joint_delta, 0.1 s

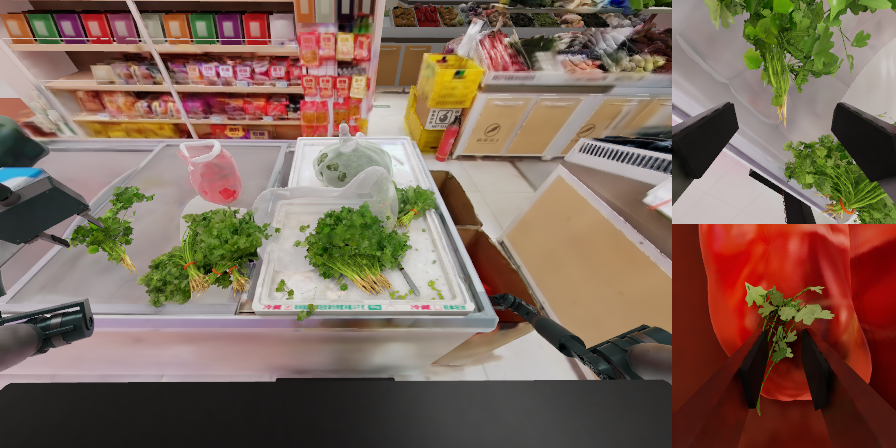R joints -70 61 64 -25 64 27 -24, 525 -595 -375, 34 -5 -94, -14 -99 0, 25. L joints -118 -60 75 -102 -26 123 -37, 505 689 161, 22 3 -97, 70 -70 14, 76. Torso joints 129. Base. Camera 109 2 641, 66 -1 -75, 0 -100 0

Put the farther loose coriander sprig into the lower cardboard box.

R500504514507500499487501 L500500500500500499500501 B500500500
